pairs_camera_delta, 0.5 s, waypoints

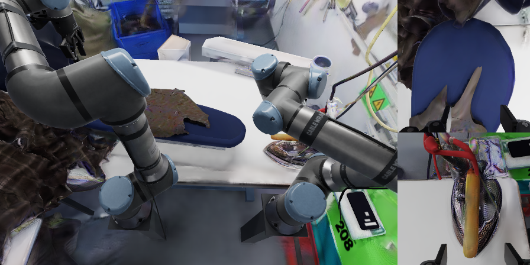R 326 -42 859, 46 47 75, -5 86 -51, 68. L -467 -293 880, -2 63 78, 3 -78 63, 59. Camera 953, 1 -51 -86

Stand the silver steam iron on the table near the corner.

R: position x=+106 y=+48 z=+64 rotation rx=+0.1 ry=+0.5 rz=+1.1 grip=-1 | L: position x=+0 y=+0 z=+0 grip=+1
